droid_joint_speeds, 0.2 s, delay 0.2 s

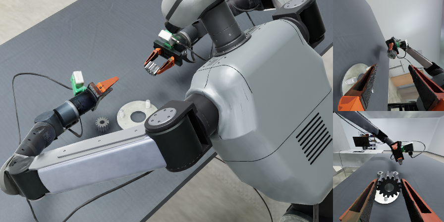R joints 8 130 -78 81 -36 -116, 374 -97 142, -3 100 -9, 100 3 0, 42. L joints -10 140 -88 -85 40 53, 407 50 153, -7 -100 -4, -41 -1 91, 65. Camera -390 706 1218, 43 -49 -76, -75 -66 0

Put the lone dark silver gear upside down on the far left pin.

[-0.13, 0.17, -0.09, 0.58, 0.01, -0.62, 1.00, 0.09, 0.02, 0.04, -0.37, -0.09, 0.30, 0.32]
